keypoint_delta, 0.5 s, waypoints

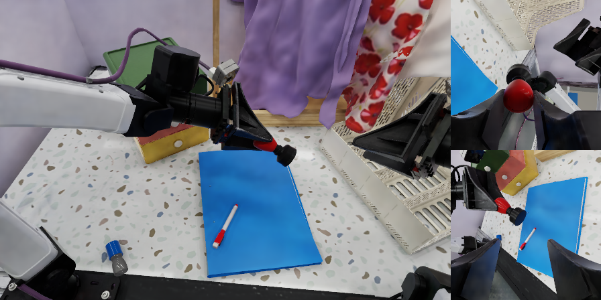R 239 325 304, -62 29 73, 63 74 24, 64. L 74 368 357, 95 31 10, 33 -90 -27, 35. Camera 568, 1 75 66, 100 -2 0

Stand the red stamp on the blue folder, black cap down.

R521455473565624516622506517 L517505522435638464430573498
